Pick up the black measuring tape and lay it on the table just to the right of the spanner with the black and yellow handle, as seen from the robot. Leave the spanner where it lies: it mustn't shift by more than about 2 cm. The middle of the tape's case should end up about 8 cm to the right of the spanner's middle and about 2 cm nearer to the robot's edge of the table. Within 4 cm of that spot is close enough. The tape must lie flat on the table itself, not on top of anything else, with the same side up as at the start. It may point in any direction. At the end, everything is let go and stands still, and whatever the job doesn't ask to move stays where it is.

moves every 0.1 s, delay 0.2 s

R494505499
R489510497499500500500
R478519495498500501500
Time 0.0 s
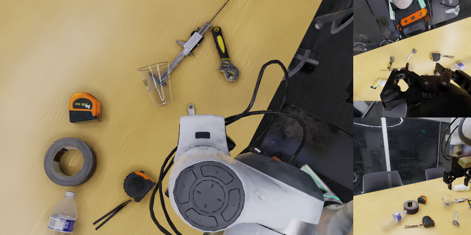C578 R511676265504599515429513431084e618585211

R468527492497500501500
R469527492497501501500
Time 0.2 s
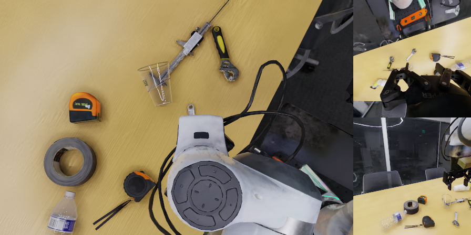C578 R510677265504599515429513430084e616584212

R466531490496501501500
R463531490496501501500
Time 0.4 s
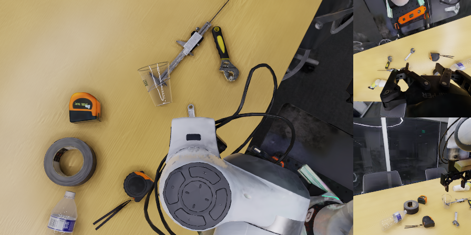C578 R506682264503599514430513430084e612582214

R460532490495501501500
R459534490495501501500
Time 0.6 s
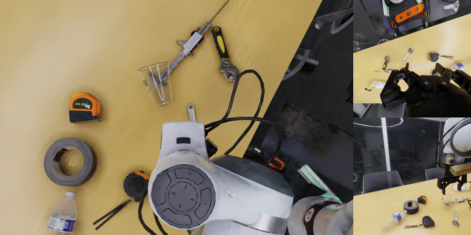C578 R503687263503599513430512430084e607580216

R458537490495501501500
R459538491495501501500
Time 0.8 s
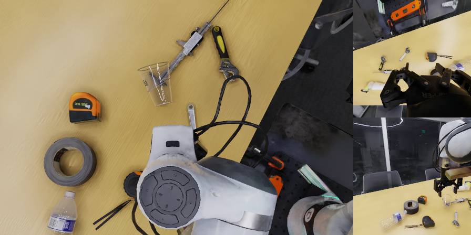C578 R498691262503599512430510429084e601579220

R461540493495501501500
R462541495495501501500
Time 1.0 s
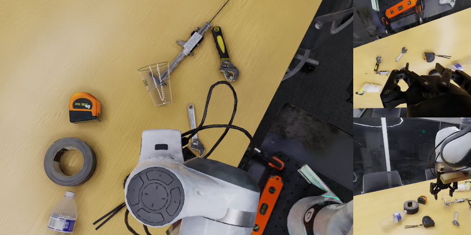C578 R493697260502600509430508429084e595577223

R464541497496501501500
R466542498497501501500
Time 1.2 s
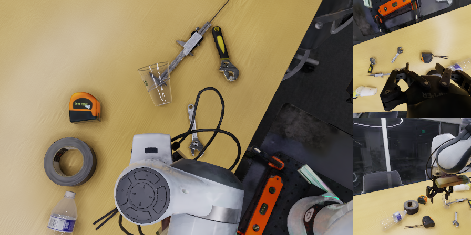C578 R489703258502600507430506429084e588577227

R468543499497501501500
R471540499497501501500
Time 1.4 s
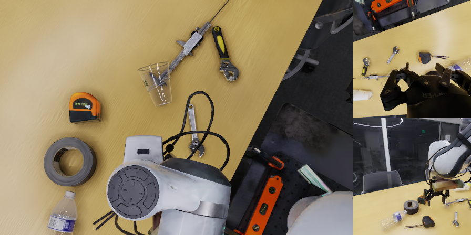C578 R485709257501600505430504429084e581577232

R476532500
R480527501
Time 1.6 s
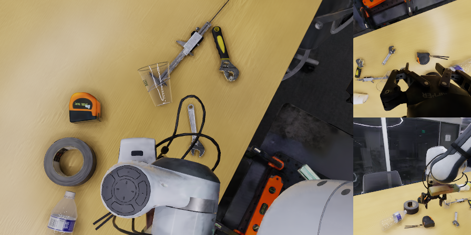C578 R482715256501600503430503429084e574578236

R483522502499501501500
R485518502
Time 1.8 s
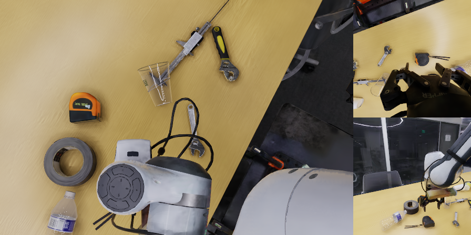C578 R480720256501600502430502429084e569579239

R487515503
R488512503499501502500
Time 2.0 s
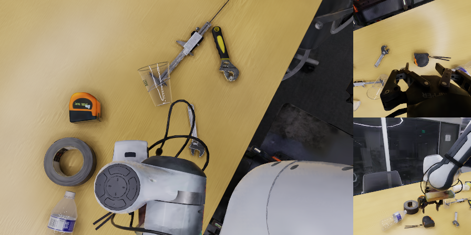C578 R479723255501600501430502429084e566580241

R489511503
R490510504
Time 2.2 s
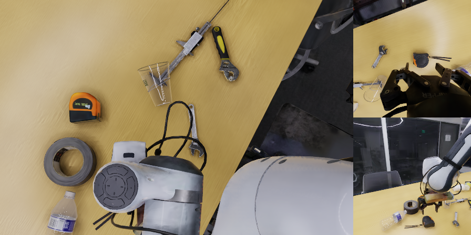C578 R478725255501600500430501429084e564581242

R491509504
R491509504
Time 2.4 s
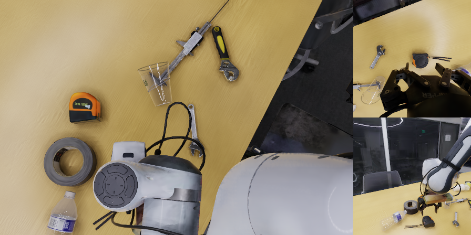C578 R477727255501600500429500429084e562582243

R492506505
R493504505
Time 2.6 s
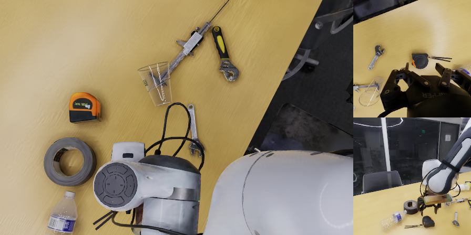C578 R477728255501600499430500429084e561582244

R493501506
R494500506
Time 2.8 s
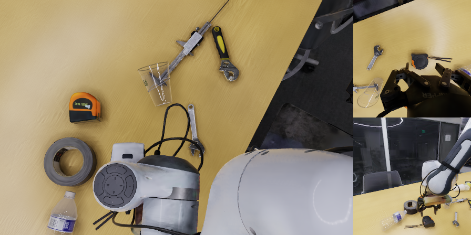C578 R476729254501600499430500429084e560583245

R494499507
R495499506
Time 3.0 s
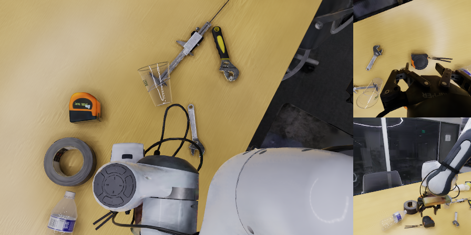C578 R476729254501600499430500429084e560583245

R496500506
R497500504
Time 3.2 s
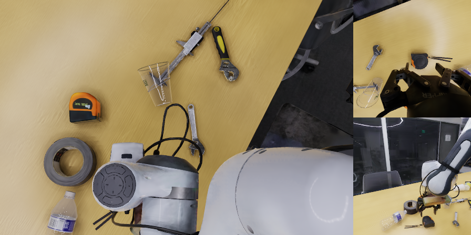C578 R476729255500600500429500429084e560583245

R498501502
hold
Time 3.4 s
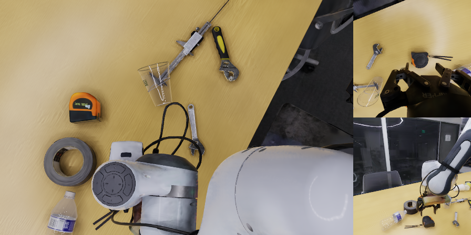C578 R475729256500600500429500430084e560583245

hold
hold
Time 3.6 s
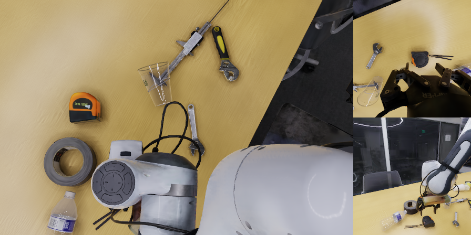C578 R475729256500600500429500430084e560583246

hold
hold
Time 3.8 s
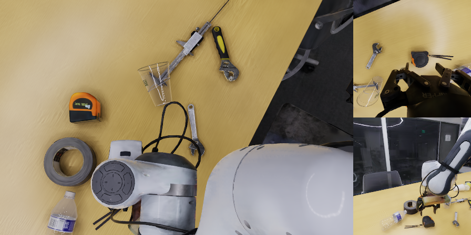C578 R475729256500600500429500430084e559584246

R499504500
R498509501500499500500
R497516501
R497521502
R497524501
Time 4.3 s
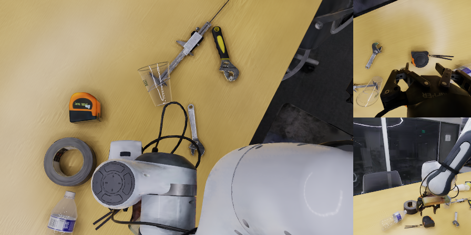C578 R474731256499600500429500429084e558584247

R497525500
R498523498
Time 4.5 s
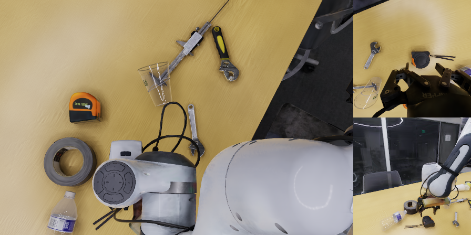C578 R474734257499600500430500429084e556585248

R498521497
R498517497
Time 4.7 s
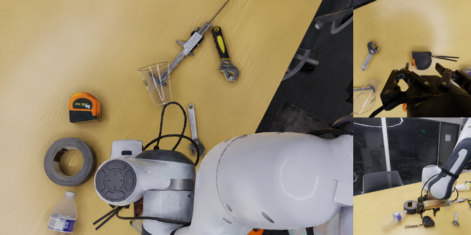C578 R474738257499600500430500429084e554587250

R498515497
R499511497
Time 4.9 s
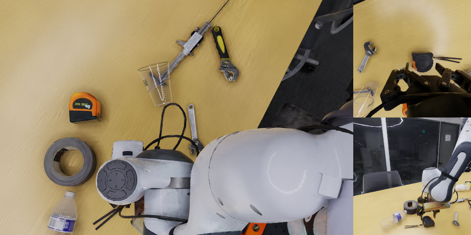C578 R474740257500600500430499429084e552588251

R499509498
R499506498
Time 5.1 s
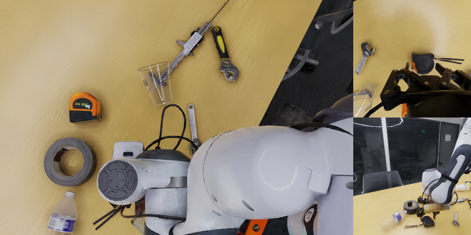C578 R474742257500600500430499429084e550589252

R499504498
R499502498
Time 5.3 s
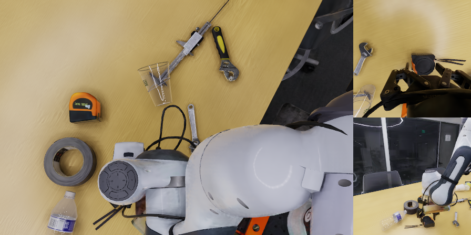C578 R475744257500600500430499429084e549590252

R499501498
R499500499500499500460
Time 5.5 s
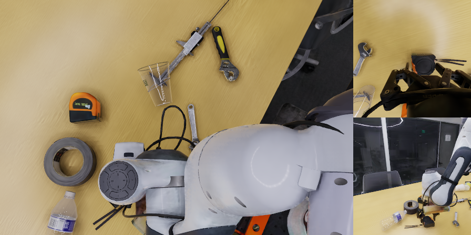C578 R475744257500600499429499429084e549590253

R499500499500499500460
R499500499500499500460
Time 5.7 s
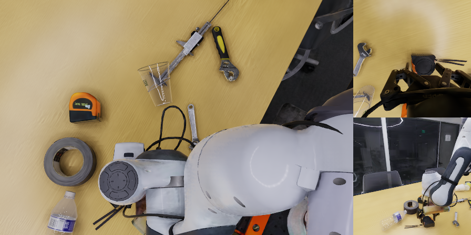C578 R474744257500600500430499429081e549590253

R500500499500499500460
R500500499500499500460
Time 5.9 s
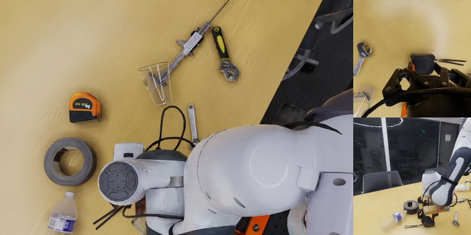C578 R474744257499600500430499429071e549590252

R500500499500500500460
hold
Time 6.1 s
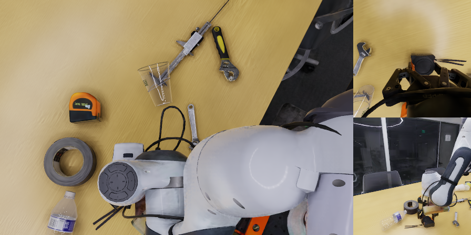C578 R474744257499600500430500429071e549590252

hold
hold
